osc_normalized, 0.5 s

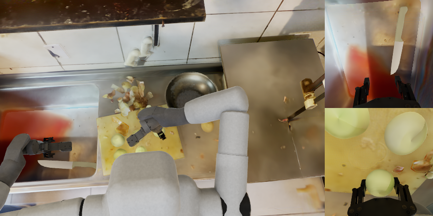R 340 -37 316, 14 -11 -98, 87 49 7, 58. L 299 477 283, 20 0 -98, -98 0 -20, 55. Camera 12 -29 1476, 36 -2 -93, -6 -100 0

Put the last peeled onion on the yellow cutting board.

[-0.002, 0.004, -0.007, 0.003, 0.004, 0.011, -1.00, 0.000, 0.000, 0.000, 0.000, 0.000, 0.000, -0.53]
